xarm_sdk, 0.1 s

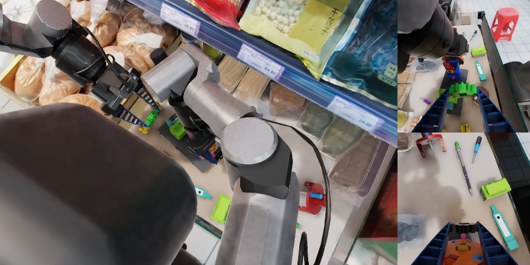R 320 -45 105, -12 -54 -83, -98 18 2, 42. L 284 137 204, 3 -83 -56, -100 0 -5, 43. Camera 112 -112 886, 28 18 -94, 54 -84 0
right.set_servo_cartesian([319.5, -44.5, 105.2, 178.5, -33.4, -99.8])
right.set_gripper_position(356)
left.set_servo_cartesian([284.0, 136.8, 203.8, -175.3, -55.9, -93.7])
left.set_gripper_position(360)

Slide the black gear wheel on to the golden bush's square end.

right.set_servo_cartesian([319.2, -43.3, 103.5, 178.8, -32.4, -99.5])
right.set_gripper_position(0)
left.set_servo_cartesian([284.1, 136.8, 203.8, -175.5, -55.9, -93.5])
left.set_gripper_position(0)
